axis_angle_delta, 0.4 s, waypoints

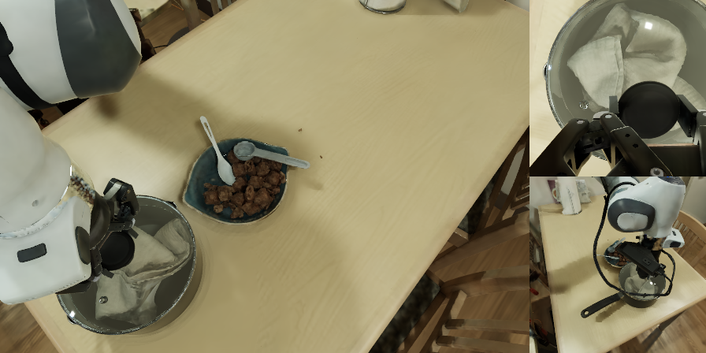R 608 -198 135, 0 0 -100, -25 97 0, 55. Camera 841 -171 599, -28 36 -89, 78 62 1

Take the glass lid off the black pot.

position: -2.8 2.0 6.9; rotation: 0.81 -0.22 0.55 0.7; gripper: 1.5
